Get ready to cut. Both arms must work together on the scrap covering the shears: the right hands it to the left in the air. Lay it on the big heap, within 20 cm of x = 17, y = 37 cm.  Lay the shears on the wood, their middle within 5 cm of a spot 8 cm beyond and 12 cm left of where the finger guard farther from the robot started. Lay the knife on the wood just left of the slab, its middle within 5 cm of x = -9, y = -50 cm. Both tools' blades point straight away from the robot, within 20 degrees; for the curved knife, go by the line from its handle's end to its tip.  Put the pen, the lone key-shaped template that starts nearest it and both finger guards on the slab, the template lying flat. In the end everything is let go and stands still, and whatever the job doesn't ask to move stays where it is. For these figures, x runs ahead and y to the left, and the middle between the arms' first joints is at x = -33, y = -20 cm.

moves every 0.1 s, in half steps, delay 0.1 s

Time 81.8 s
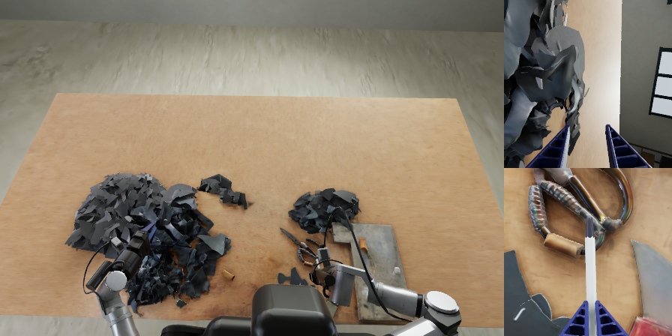C560 R571818307495594534599500514008e626722260 L399787347519541589509409540033e416757229

R574498508500510500493
R572498505500510500493
R572496507500508498493
R572498505500508498493
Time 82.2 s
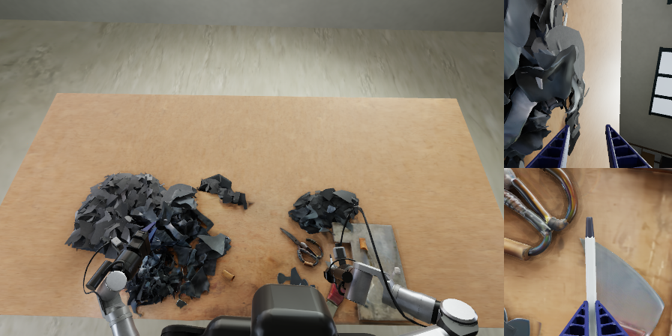C560 R585818308497594534600501508008e630713255 L399787347519541589509409540033e416757229

R572498507502508500493
R572498505500508500493
R574496506500510500493
R574498506500510500493
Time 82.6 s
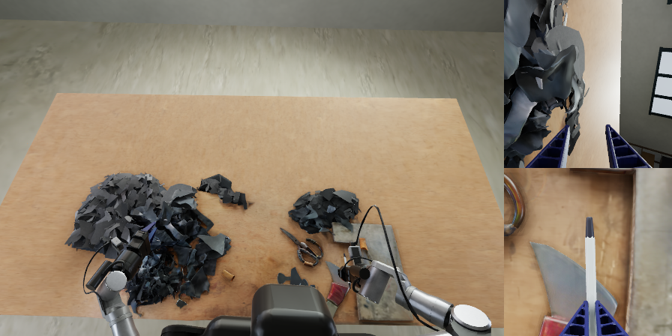C560 R599817309498594534600501503008e633706251 L399787347519541589509409540033e416757229

R574500504500508498493e505484480
R544500502e503494486
R534512504500506500493
R532524504
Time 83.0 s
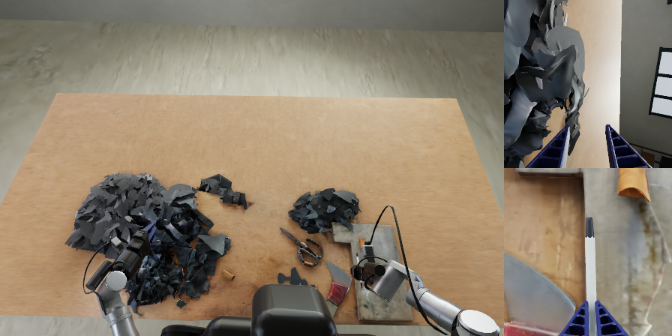C560 R611817310501594534600500498008e633703248 L399787347519541589509409540033e416757229

R534526500500504500493
R516526499
R504526500
R500524500
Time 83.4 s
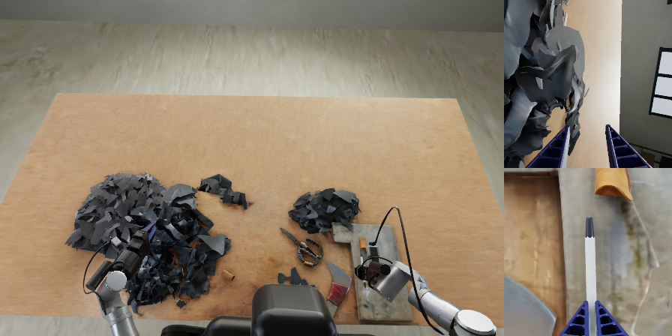C560 R616822310501594534600500496008e633706248 L399787347519541589509409540033e416757229

R500518500
R500516498
R500514498
R500512498
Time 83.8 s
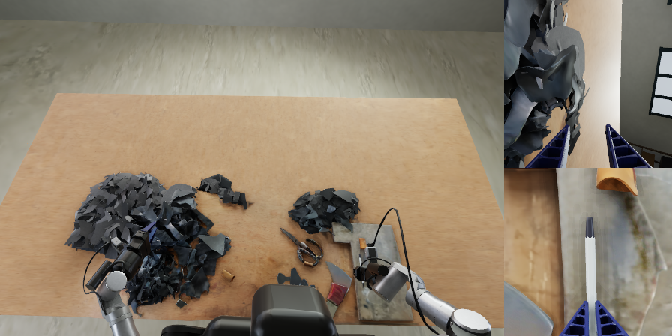C560 R616826310501594534600500496008e633709249 L399787347519541589509409540033e416757229

R498512500
R498512500
R500508500500500500519
R500504500500500500519
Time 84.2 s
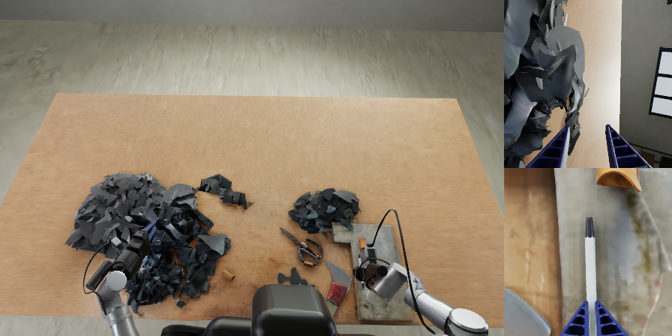C560 R616828310501594534600500496010e632710249 L399787347519541589509409540033e416757229

R498502500500500500515
hold
hold
hold
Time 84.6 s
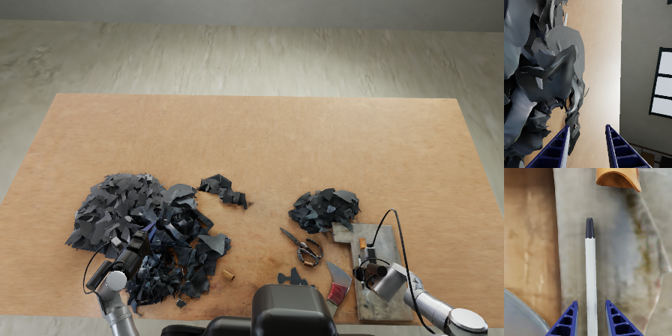C560 R616828310501594534600500496026e633710249 L399787347519541589509409540033e416757229

hold
R494462500
R490424500
R466434504502492500500
R440468501504486502500
R426490496504484502500
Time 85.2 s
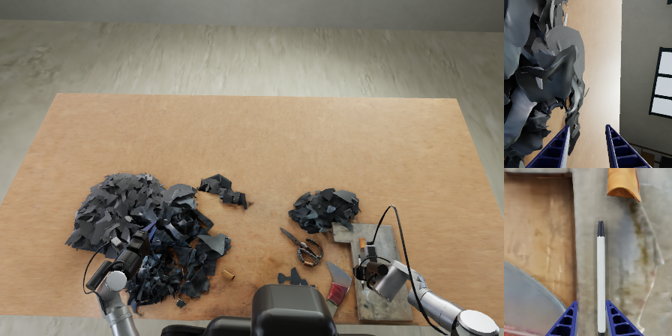C560 R611818309500594534600500499026e633704248 L399787347519541589509409540033e416757229

R426496498504484502500
R424500496502484504506
R428498499504484502506
R428498499504484502506
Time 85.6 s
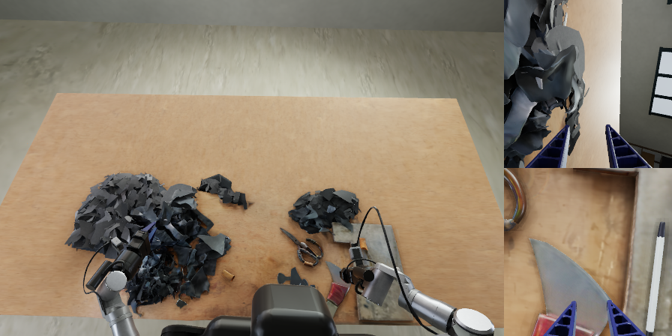C560 R597818308495593536599501510030e633707249 L399787347519541589509409540033e416757229

R426498496504484502500
R428498499504486502500e492542506
R426498496502486502500e490544506
R426498498502484502500
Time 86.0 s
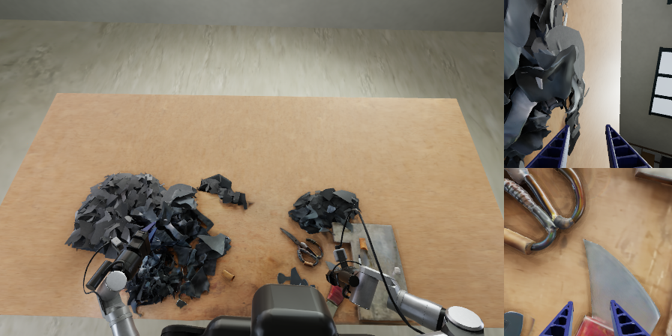C560 R582818308490592537598502521034e631714251 L399787347519541589509409540033e416757229

R426498498504484502500
R428498497504484502505
R428500495502484502505
R428498497504484502505
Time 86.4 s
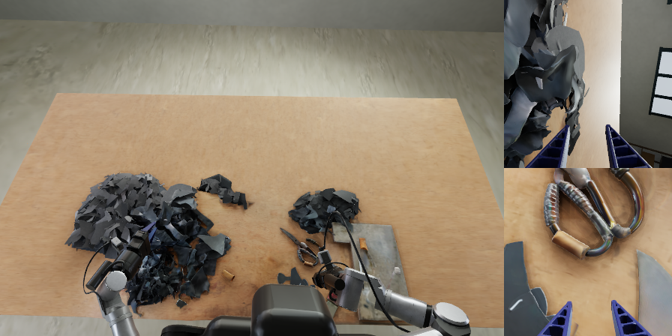C560 R568818307485592537595502532037e628723254 L399787347519541589509409540033e416757229

R428498497504484502500
R428500497502484502500
R428500499504484502500
R430498497504486502500e467546512
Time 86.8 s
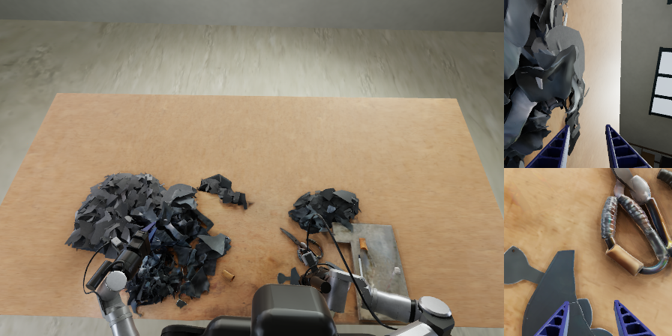C560 R551818306479590538590503543040e621732259 L399787347519541589509409540033e416757229

R430500495502486502500e463546512
R428498497502486502506
R432498499504484502506
R430500499504484502505
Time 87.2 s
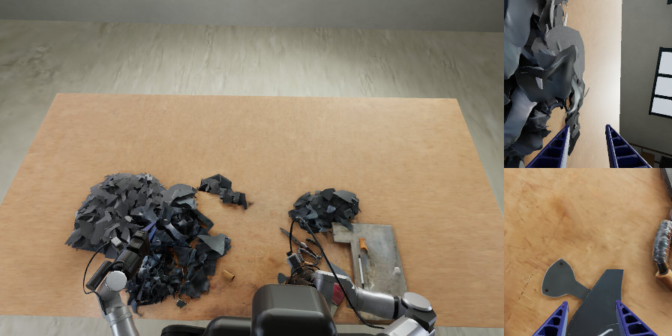C560 R538818305474590537586503551044e615740262 L399787347519541589509409540033e416757229

R432502497504486500500
R430500497504484500500
R432500497502484500500
R432500499504486502500e451530514
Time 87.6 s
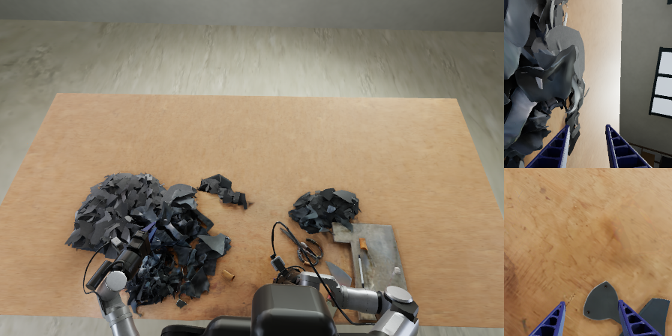C560 R524818304470588535579503561047e606746267 L399787347519541589509409540033e416757229

R432500497504486502500e451530510
R432502495502486502500
R432500499502484500500
R432500499504484500500
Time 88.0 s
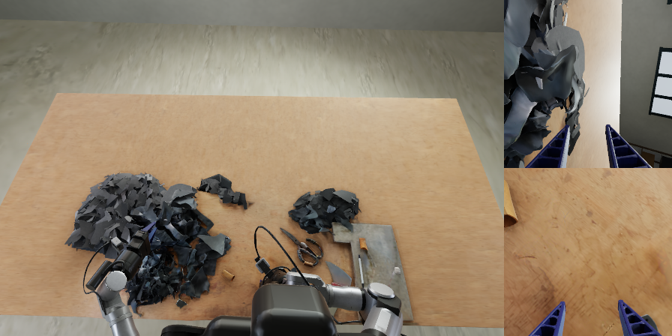C560 R508818303464587533571503570047e594751271 L399787347519541589509409540033e416757229

R430500499504484500500
R432502497504486500500
R432502497502486502500e446514507
R438502497502486502500e452512504
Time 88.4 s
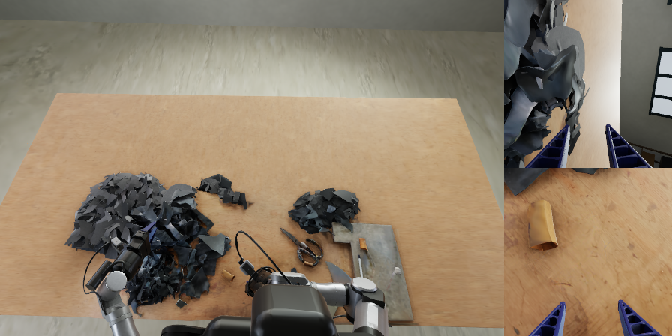C560 R493818301460586531563501578047e584753274 L399787347519541589509409540033e416757229

R446500499502490502500
R458500500502490500500
R476500501502494500500
R482500501502496500500
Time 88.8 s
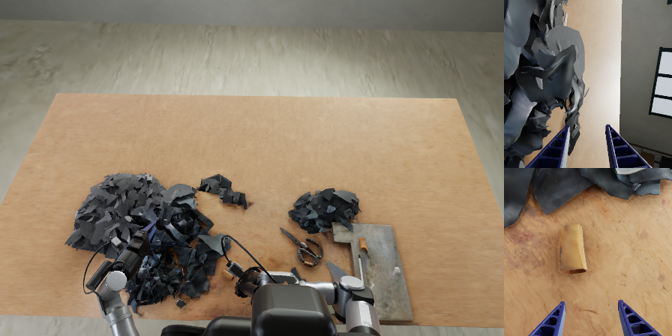C560 R485818301457586529558501581047e577754275 L399787347519541589509409540033e416757229

R478500501
R476498501502494500500
R482500501
R488500499
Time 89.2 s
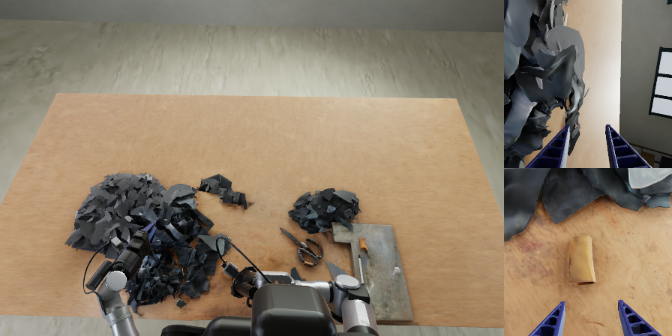C560 R481818301457585529556500583047e573754276 L399787347519541589509409540033e416757229

R488500499500496502500
R488500501
R488500501
R488500499500498500500e489488516
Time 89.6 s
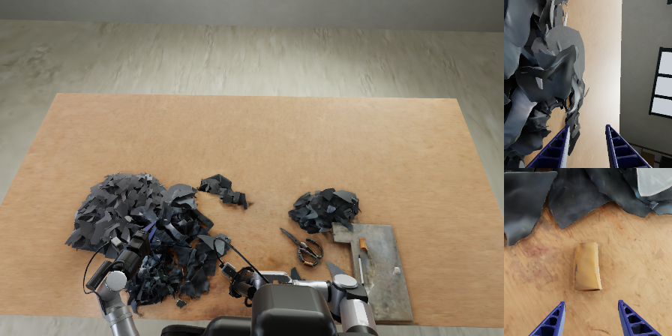C560 R479818301455585528555501584047e572754277 L399787347519541589509409540033e416757229

R494500500e495488516
hold
hold
hold
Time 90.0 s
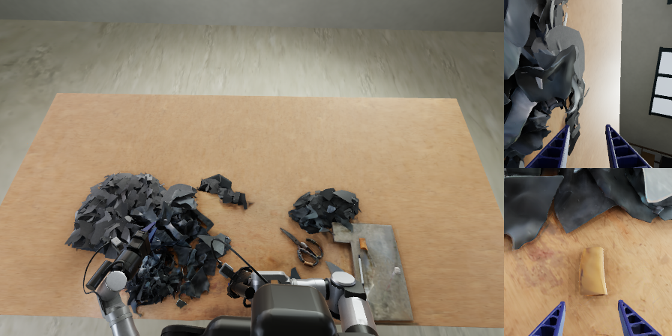C560 R477818301455585528554501584047e570753278 L399787347519541589509409540033e416757229

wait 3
R488522509
R475546517502498500500
R473550517
R479548513
R484534509
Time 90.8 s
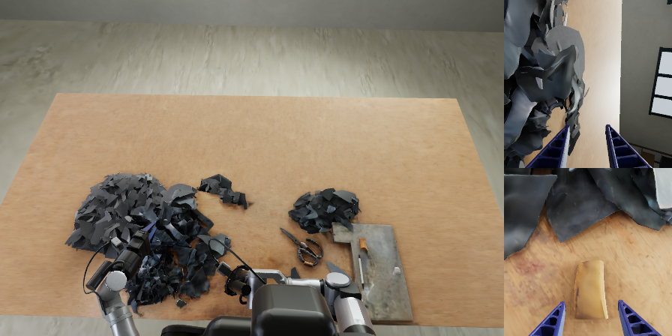C560 R473826304455585528553500585047e566754278 L399787347519541589509409540033e416757229

R488524505
R492512504
R494508502e490492510
R496504500500500500494e493490512
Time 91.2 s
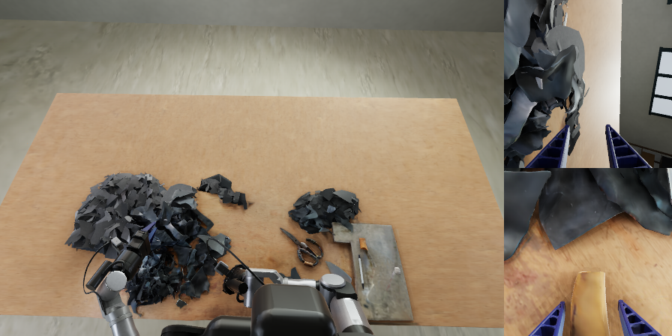C560 R471831305455585528554500584047e563754277 L399787347519541589509409540033e416757229

R496500500500500500494
R498498500500500500488
R496498498500498500488
R496498498500498500488
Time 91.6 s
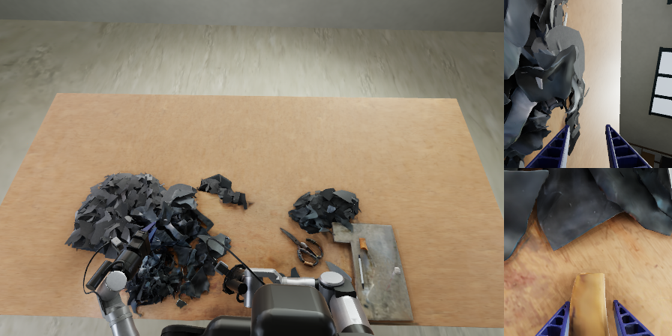C560 R471831305455585528554500584036e563753278 L399787347519541589509409540033e416757229

R498500498500500500488
R498500500500500500488
R498500500500500500488
R500500500500500500494
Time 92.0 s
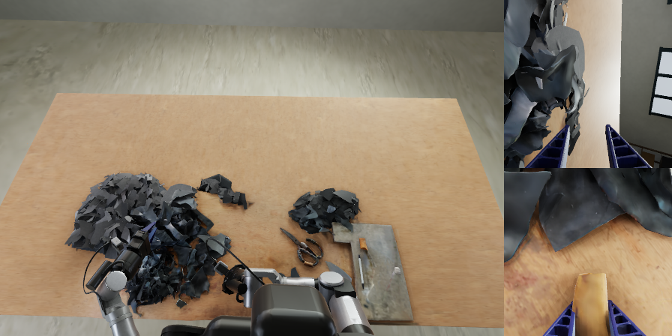C560 R471831305455585528553500585029e562753278 L399787347519541589509409540033e416757229

R500500500500500500494
R500480500500500500494
R502460500500500500504
R506434502
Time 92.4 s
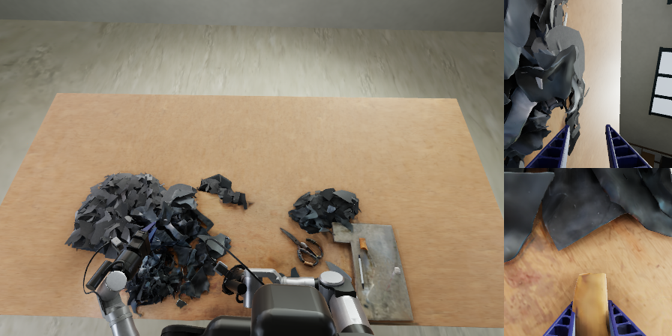C560 R471829305455585528553500585029e563753279 L399787347519541589509409540033e416757229

R510420502
R504446504
R500482504
R504500502
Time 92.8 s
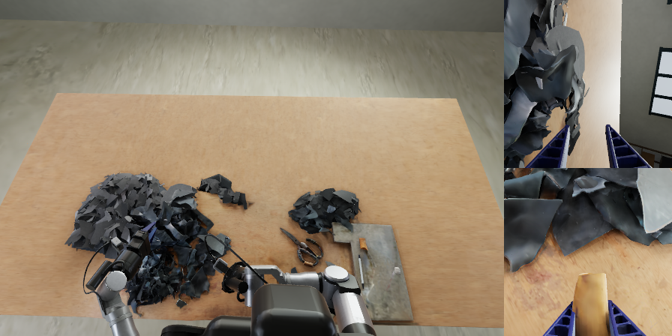C560 R472817305455585528553500585029e565750282 L399787347519541589509409540033e416757229

R504500502
R504502502
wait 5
R528500495500502500500
R557498489500506500500
R571500485500506500500
